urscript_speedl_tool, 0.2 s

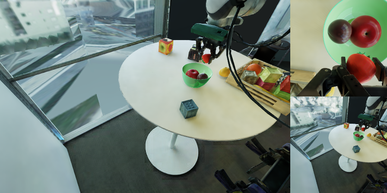R 298 372 624, 0 100 -1, -70 1 72, 46. Camera 511, 0 71 70, 100 1 0

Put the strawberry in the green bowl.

speedl(in_tool([-0.001, 0.004, 0.102, 0.00, 0.00, 0.00]), a=5)
rq_move(239)
